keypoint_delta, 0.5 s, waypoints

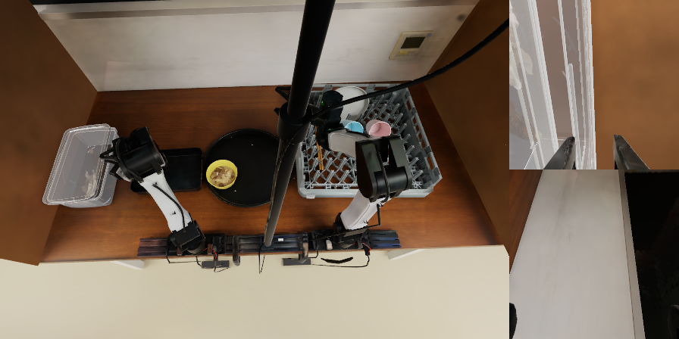R 70 651 613, -86 1 52, 0 -100 2, 93. L -559 794 480, -99 7 -9, -7 -100 2, 24. Camera 916, -1 88 47, 100 2 0

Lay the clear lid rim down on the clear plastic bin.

R500500500500504500500495500 L598439454499461553503538548
